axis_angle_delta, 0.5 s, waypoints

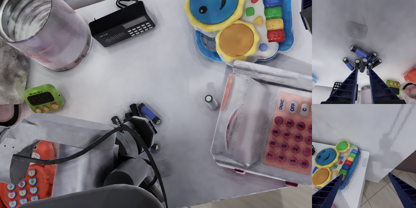R 436 -326 152, 78 20 -59, 25 -97 0, 103. L 298 64 47, 30 7 -95, -34 94 -4, 26. Camera 93 -200 835, 30 24 -92, -16 -94 -30

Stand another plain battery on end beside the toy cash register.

left position: -0.2 0.2 -1.8; rotation: 0.22 -0.11 -0.97 12.8; gripper: 2.6
